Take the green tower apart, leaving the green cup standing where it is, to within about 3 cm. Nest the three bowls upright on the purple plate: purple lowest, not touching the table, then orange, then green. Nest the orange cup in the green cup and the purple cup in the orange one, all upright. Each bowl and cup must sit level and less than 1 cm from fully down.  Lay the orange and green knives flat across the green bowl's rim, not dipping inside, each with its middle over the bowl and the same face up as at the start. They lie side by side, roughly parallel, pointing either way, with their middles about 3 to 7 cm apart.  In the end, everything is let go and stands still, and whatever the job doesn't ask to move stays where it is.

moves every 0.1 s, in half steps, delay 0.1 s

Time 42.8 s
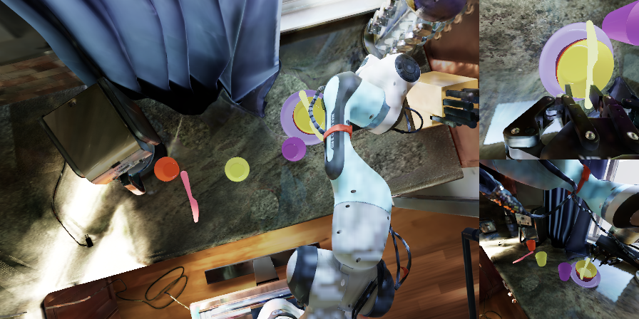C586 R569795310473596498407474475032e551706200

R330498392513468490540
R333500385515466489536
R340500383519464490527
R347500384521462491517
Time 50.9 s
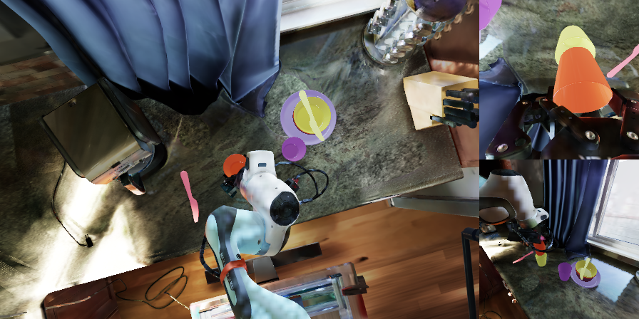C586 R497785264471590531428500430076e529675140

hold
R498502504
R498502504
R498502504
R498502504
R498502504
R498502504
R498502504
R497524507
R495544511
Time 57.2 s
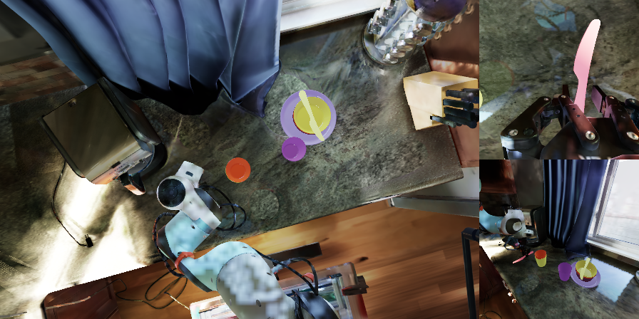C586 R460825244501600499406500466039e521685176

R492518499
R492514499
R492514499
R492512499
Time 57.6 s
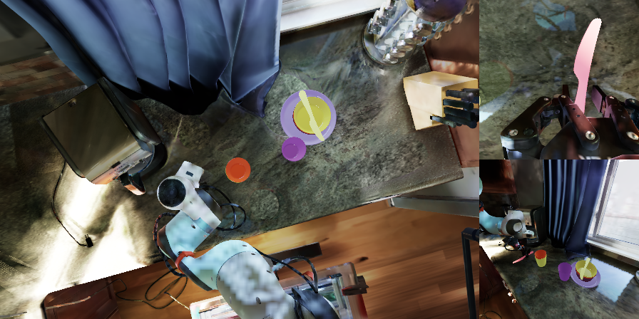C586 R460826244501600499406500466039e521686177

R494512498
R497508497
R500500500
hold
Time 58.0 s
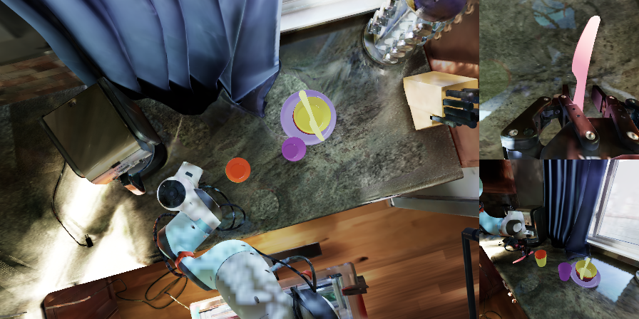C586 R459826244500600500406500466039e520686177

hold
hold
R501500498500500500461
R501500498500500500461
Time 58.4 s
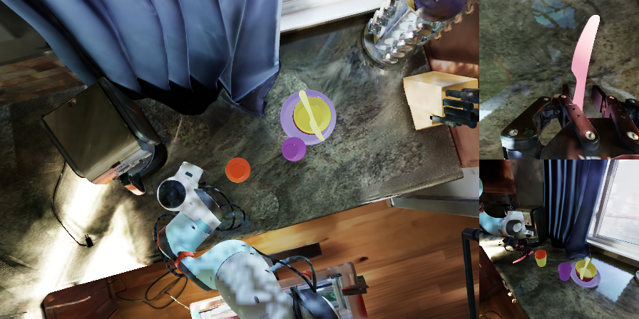C586 R459826244500600500406500466039e520686177

R501500498498500499464
R502502496498500499475
R502502496498500499484
R502502496498500499485
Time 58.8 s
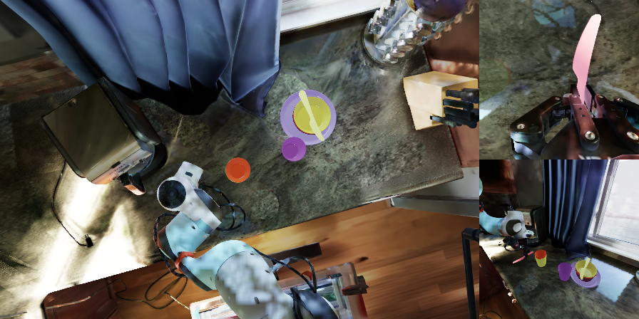C586 R459826244500600500406500466016e520685176

R502502496498500499485
R502502496
R502502496
R502502496
R502502496
R502482494
R503462493
R506414496
R510366502
R528334520
R544322531504494500490
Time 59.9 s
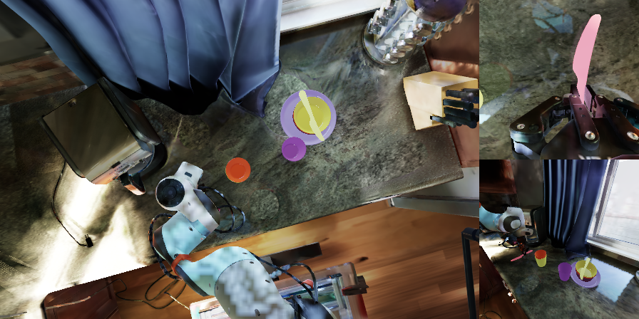C586 R459818243500600497405499468016e520683172

R568342545504494500490
R586366554504494500490
R610404569502494501490
R627432582501494503490
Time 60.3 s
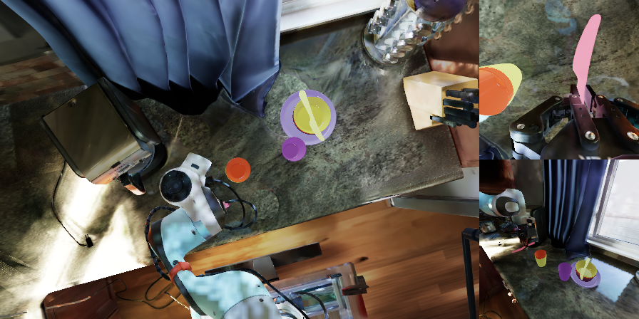C586 R467800248501600499405501468016e522678159

R642460592501492503490
R649476600500492504490
R652488605500492504490
R651494611498492504490
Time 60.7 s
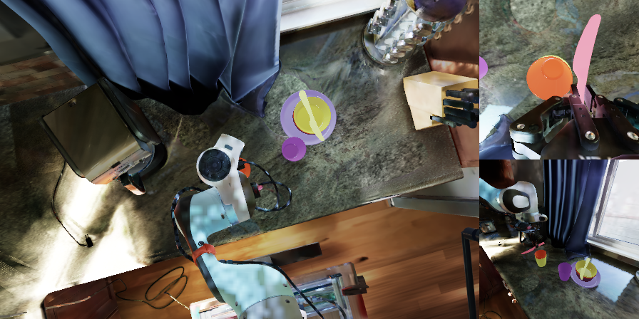C586 R488794259502600500406501467016e525677158

R652498616499490502490
R654500621500490500490
R656500622500490500490
R657500624500490500490
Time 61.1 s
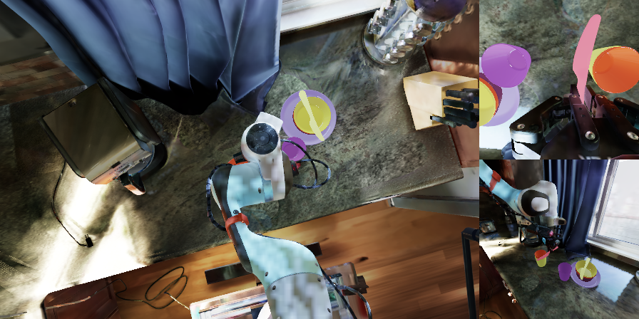C586 R512795273500600499406500466016e530680166

R659498625499490502490
R660498628500490500490
R662498628500490500490
R661500630502490501490
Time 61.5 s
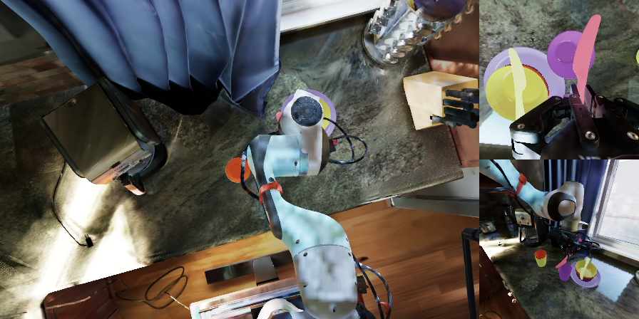C586 R537797287500600499406500465016e538685177

R646500620502492501490
R632500612502492501490
R598506589500492500490
R568512571500492500490
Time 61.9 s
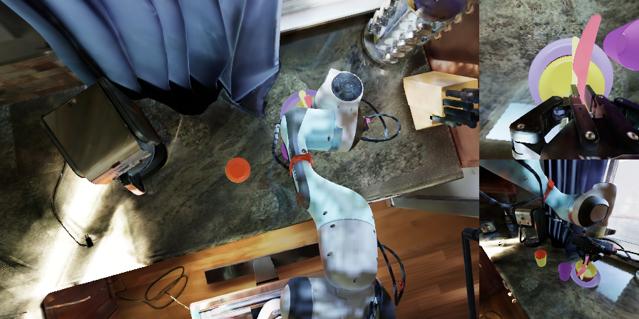C586 R561800303500600499407499464016e546695190

R540506551503492499490
R522496537503494499490
R515484526503494499490
R513476521503494499490
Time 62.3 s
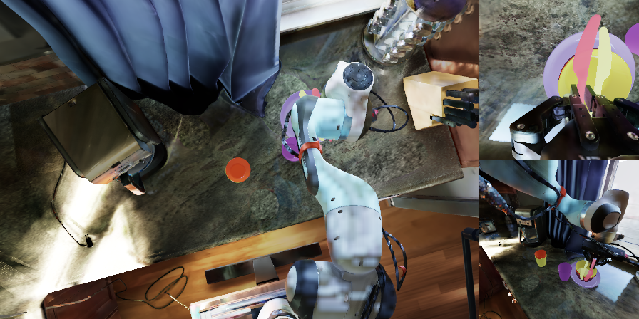C586 R566804308499600498407499463016e549701196

R512474518503494499490
R510476517503494499490
R509482515503494499490
R507490509
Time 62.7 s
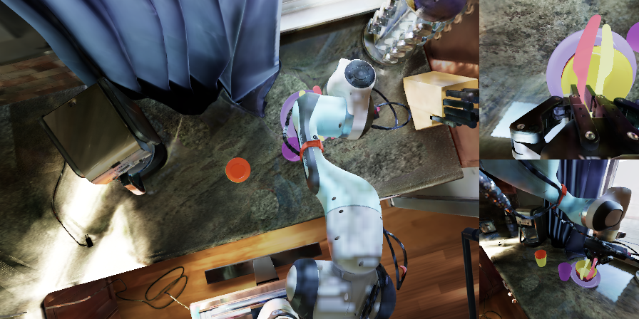C586 R567802309499600499407499462016e550702196

R505498504
hold
hold
hold
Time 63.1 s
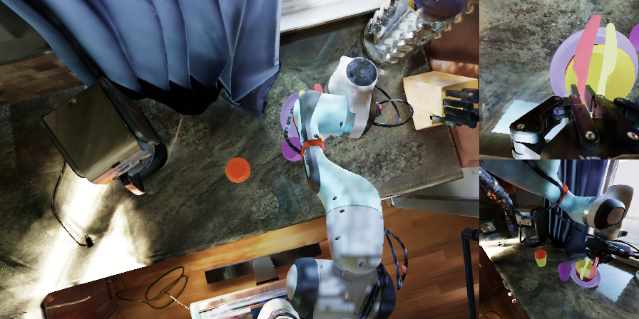C586 R568801310500600499408500460016e550702196

hold
hold
hold
hold
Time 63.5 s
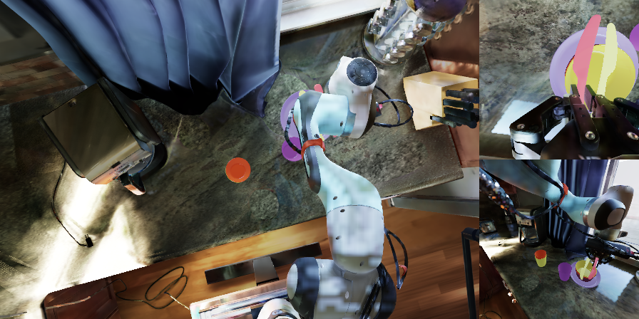C586 R568801310500600499408499460016e550702197

hold
R498508506
R495516511
R495526511
R497534512
R499536513
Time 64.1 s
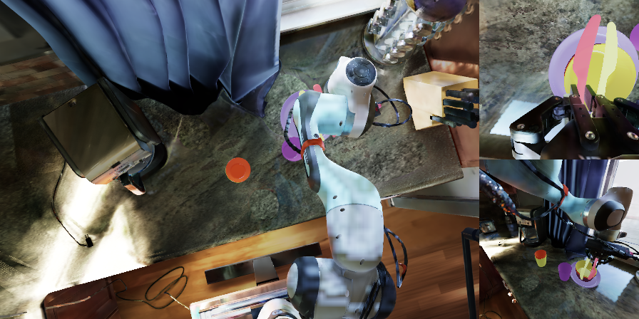C586 R567803310499600499408499460016e550703197

R499536513
R498526514
R499516513
R499508513
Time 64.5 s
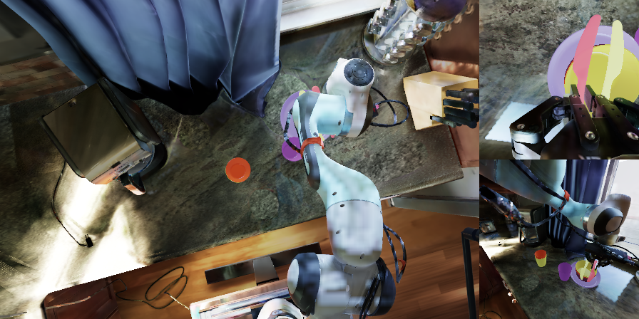C586 R567807310499600498408498460016e551705198

R499504513
R499504513503502497514
R499504513503502497508
R498504510503502497508
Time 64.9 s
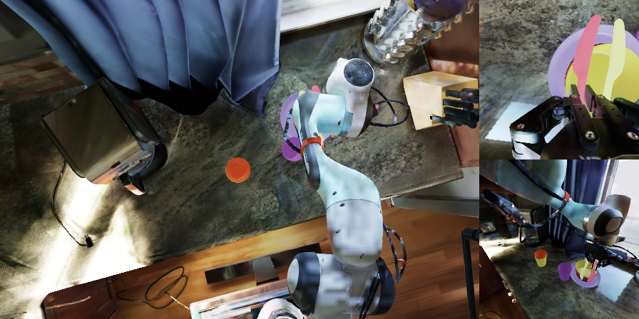C586 R567807311499600498409499460019e551705199

R497504507
R498484504
R502462501
R502438496499504497500
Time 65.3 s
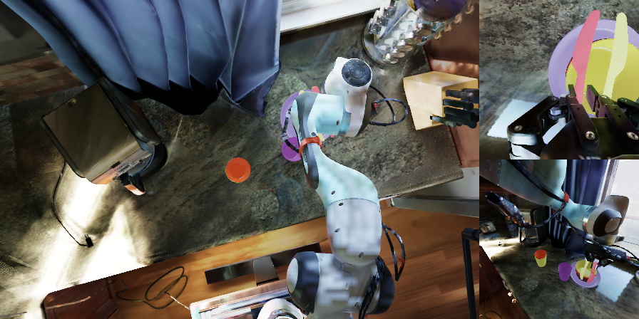C586 R567807313500600500409500459023e550705199

R501418487498506499500
R482418458496514498500
R467424433496522500500
R438448393495538502540
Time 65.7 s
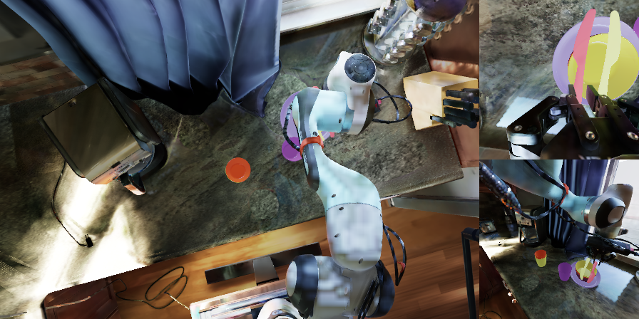C586 R567798314501600502407502463023e549703197

R414470355495552502540
R403490331495560502540
R399500319497566501540
R413504326499558502540
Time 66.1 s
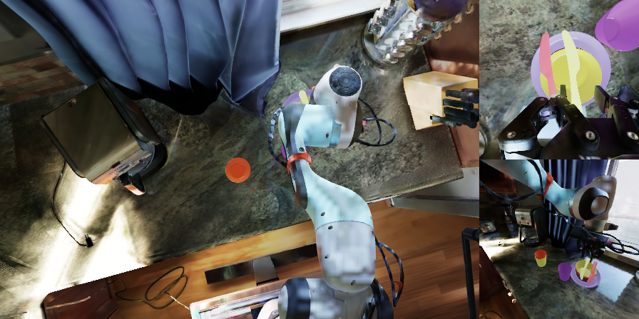C586 R556794302501600500401501485050e544693188

R428508337499550502533
R451514370501536503524
R470520399501526503514
R484516429501516503500
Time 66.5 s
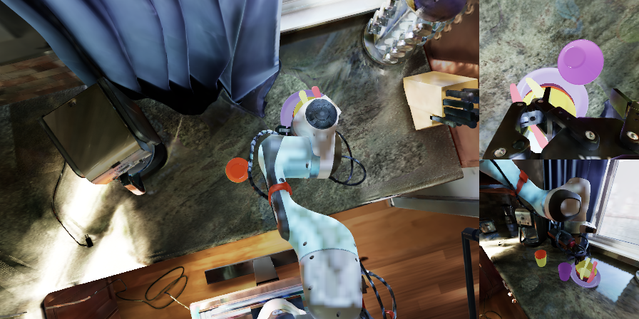C586 R545796285502600499400502507086e538684175

R493510449501510503500
R495502464501508503500
R497498471501506503500
R495496474500506504500
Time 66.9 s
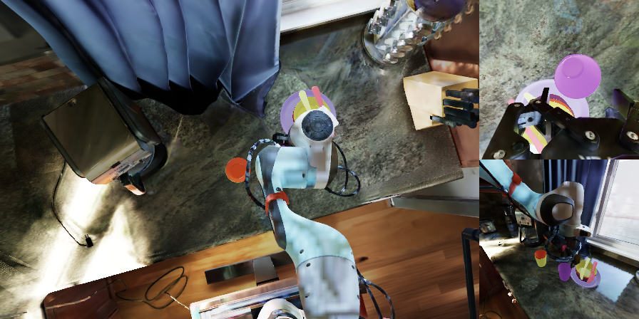C586 R544798280502600500401502510088e537682172

R493494474
R495494476
R496496483
R497498490
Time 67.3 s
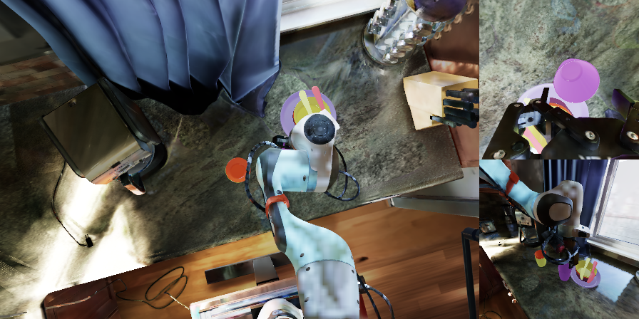C586 R543798278500600500401500513088e537682170

hold
hold
R500502504
R500502504
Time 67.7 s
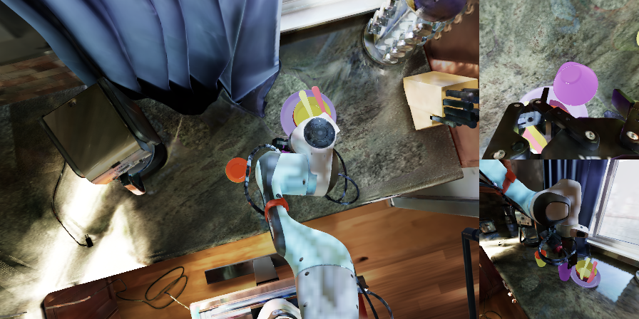C586 R543798276500600500401500513088e536681169

R500502504
R500502504
R500502504
R500502504
R500502504
R500502504
R501526507
R502550512
R501566509
R502574505
R504566502
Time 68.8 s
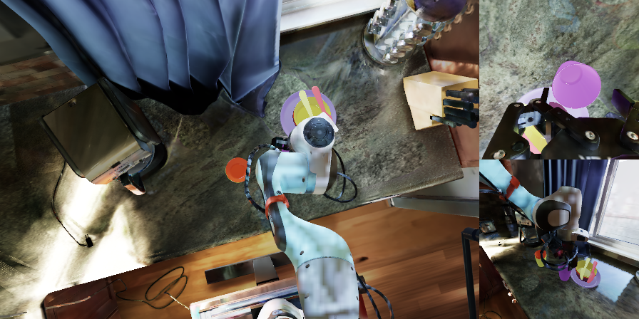C586 R543802278499600500401499513088e537682171

R504554500
R504532500
R505516498
R505504498500498496460
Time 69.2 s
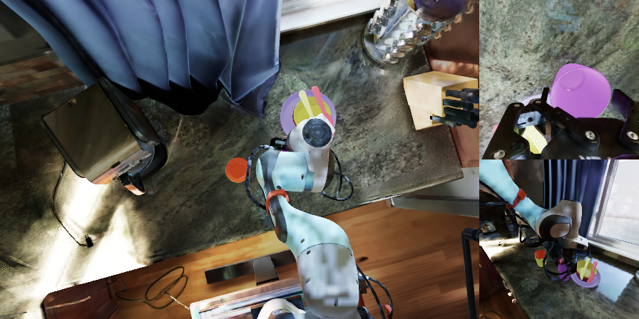C586 R542811278498600500401498514088e538685176

R506500496500498494460
R506500496500498494460
R506500496500498494460
R506500496500498496460
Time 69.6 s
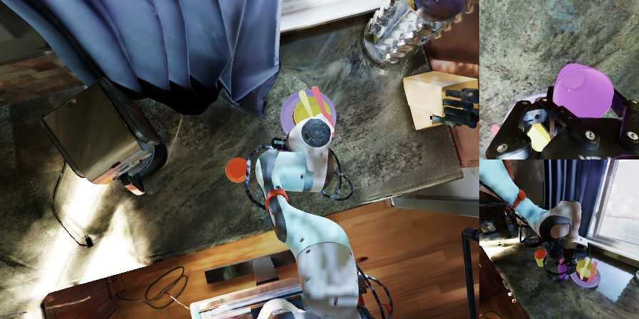C586 R542811278499600500401499513077e538685177

R507500494499500497460
R505486493
R503472493
R495464474
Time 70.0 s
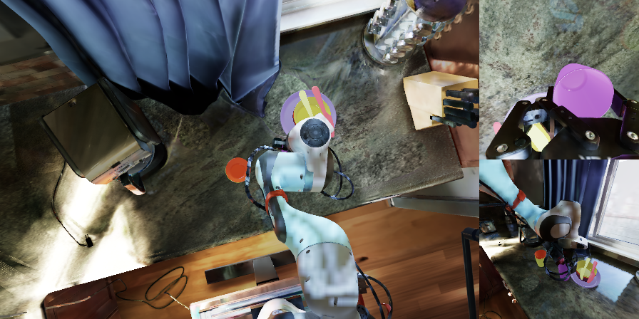C586 R543811279500600500401500512077e538685177

R488458456
R482436448
R480416444
R478386454
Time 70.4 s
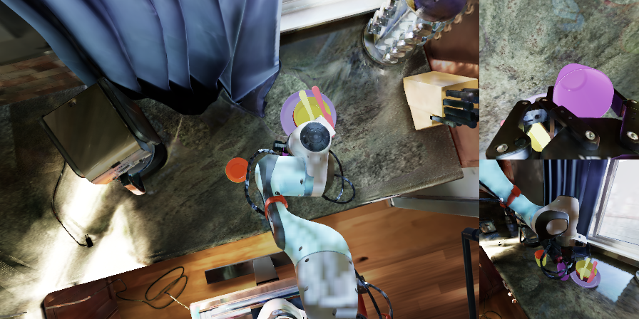C586 R543807276501600500401501511077e537682172

R475366466
R452370470
R430382471
R385410468498502506490
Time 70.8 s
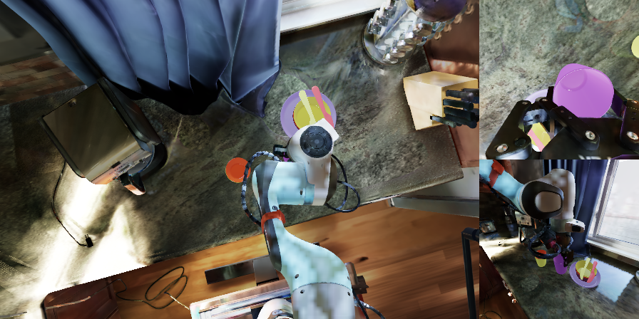C586 R541790271503600501401503512077e533678161

R353432464498502506490
R331456459496502505490
R324472454496502505490
R344484454496502505490
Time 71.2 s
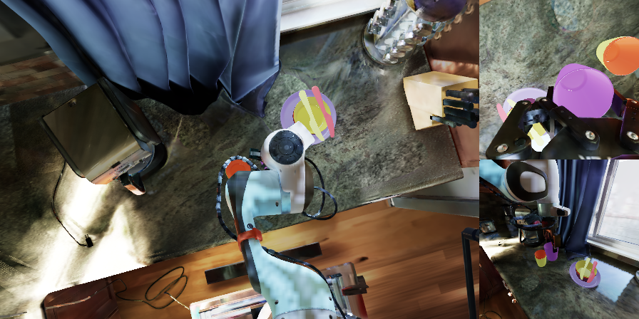C586 R525781269503600501401503511077e530676154

R365492456496504505490
R405502463496504505490
R436512472495504507490
R465510479495504507490
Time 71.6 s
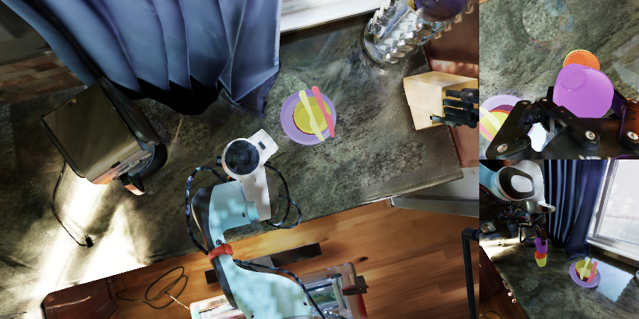C586 R503780263503600501401503511077e527676152

R479506487498504506490
R483500493498502506490
R483498495500502506490
R482496497500502506490
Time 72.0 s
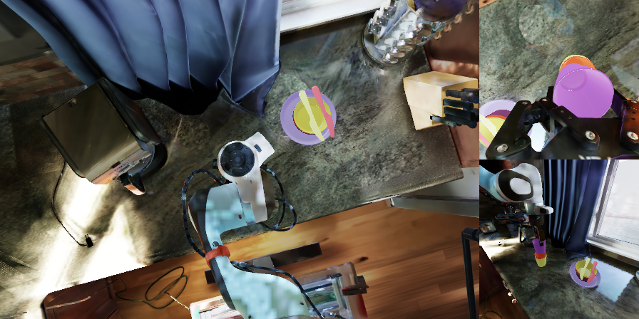C586 R501782262503600500401503512077e526676152

R482496497500502506490
R486496497
R492496499
R498496499
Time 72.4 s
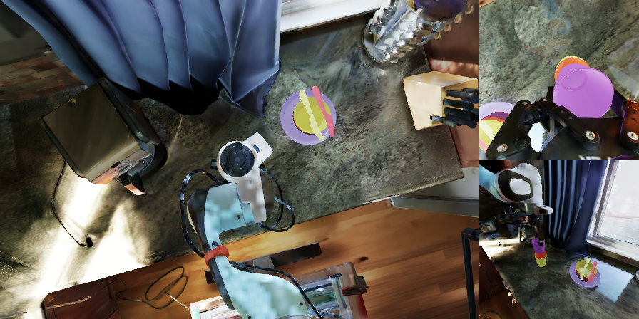C586 R499782261501600500401501512077e526676152

R502496501
R504496502
R504498502
hold
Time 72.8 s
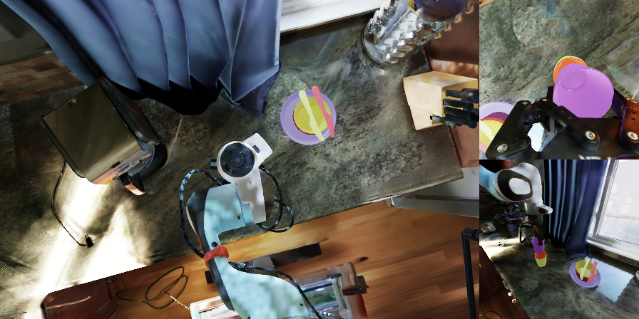C586 R499782261500600500401500513077e526676151

hold
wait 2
R498522506
R497542512
R497576514
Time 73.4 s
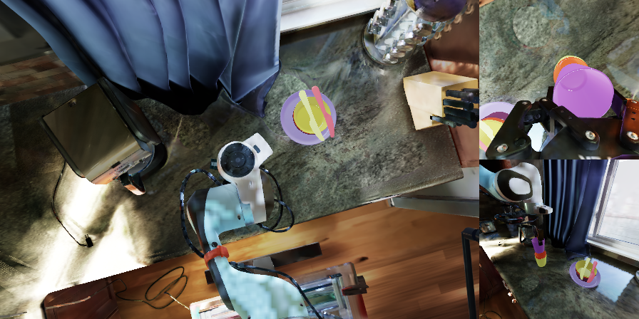C586 R499782261500600500401500513077e526676152

R497604514
R500604511
R503592510
R503572510
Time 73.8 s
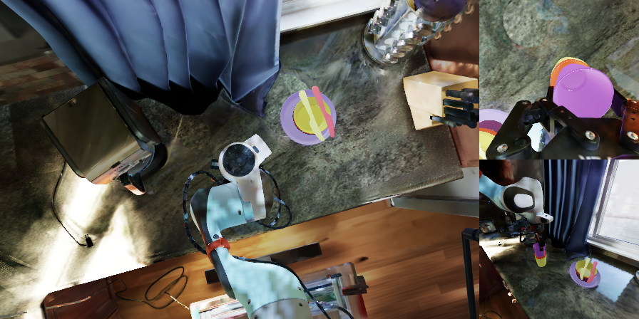C586 R498794262498600500401498512077e527677157

R503556510
R503538508
R503524508
R503516508500502496514
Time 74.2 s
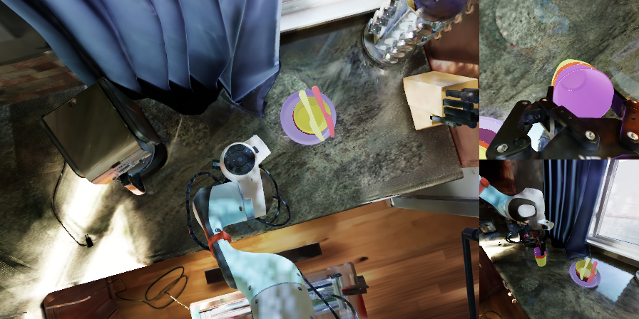C586 R498801262498600499401498512077e527678161

R504512506500502494512
R504512506500502494512
R504512506500502496506
R500490506
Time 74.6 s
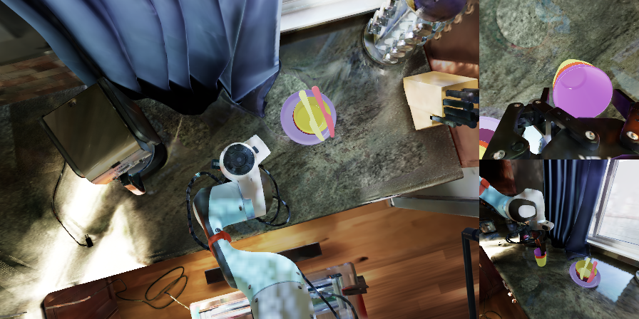C586 R499801262499600500401499512088e527678162

R498466506
R497420501
R501380492
R506354470
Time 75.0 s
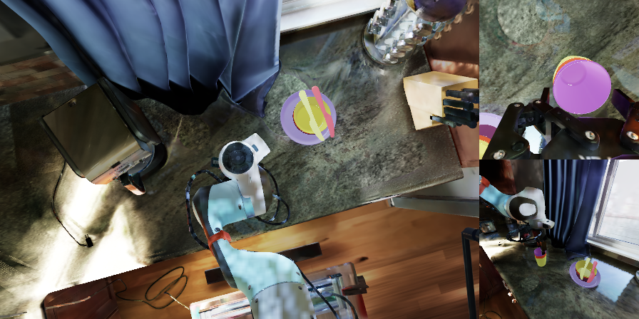C586 R499798264500600500401500513088e527678160

R510344450
R510368444
R509396445
R504438458497496503500
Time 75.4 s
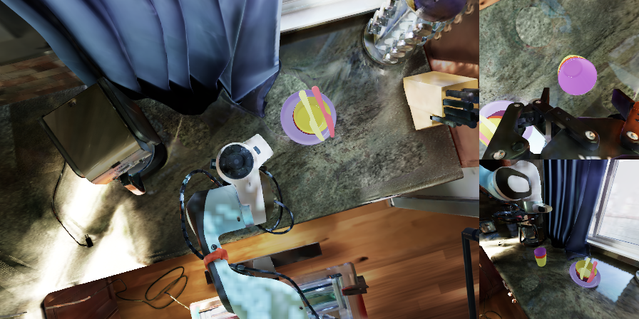C586 R500778261502600501401502515088e526676149

R501468470496494505500
R498488478495494507500
R498496480493494506500
R497496481493494506500
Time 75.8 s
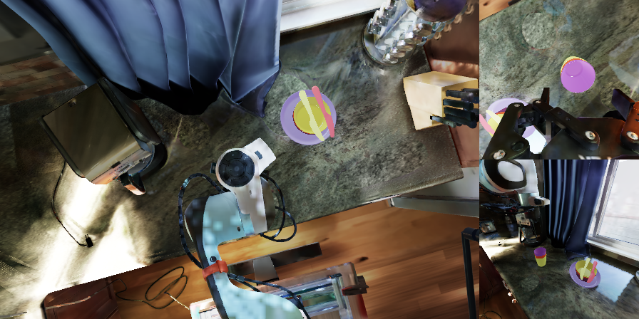C586 R501773258503600502401503515088e525675144

R495496481495494507500
R495494485496496505500
R496494488
R497494490
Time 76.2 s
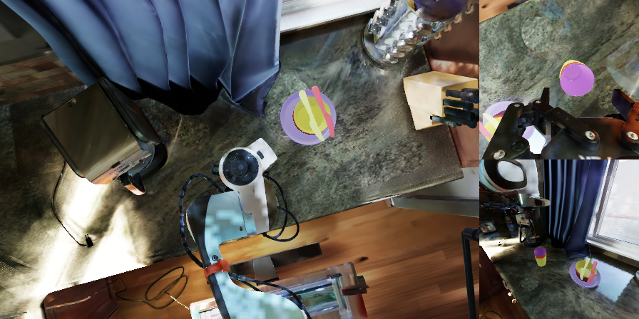C586 R501773257501600500401501513088e526675144

R498496495
hold
hold
hold
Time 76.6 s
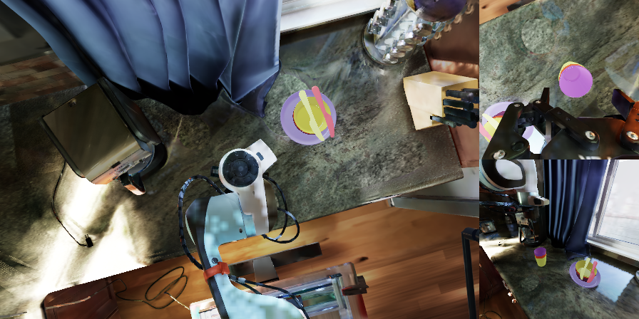C586 R500772256500600499401500512088e526675143

hold
hold
hold
hold
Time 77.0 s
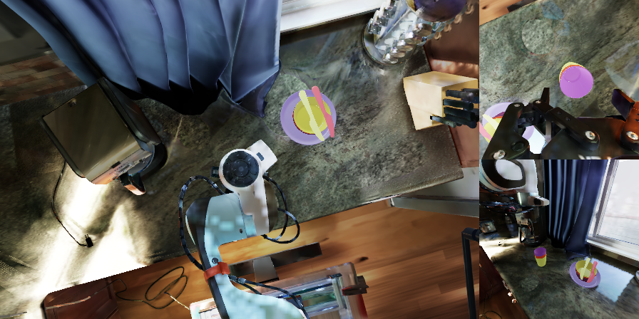C586 R501772256500600499401501513088e526675143

hold
hold
hold
hold
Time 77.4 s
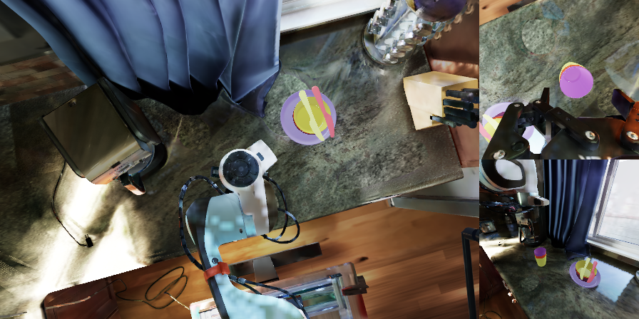C586 R501772256500600499401501513088e526675143

hold
hold
hold
hold
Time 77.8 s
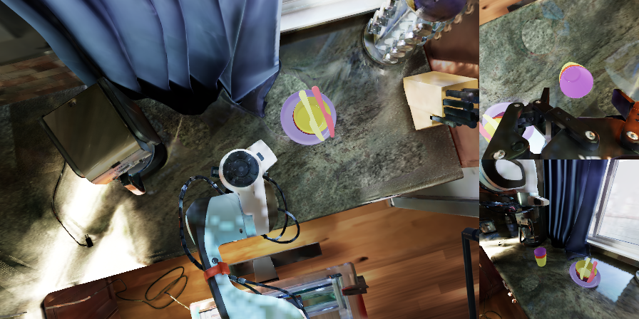C586 R501772256500600499401501513088e526675143

done
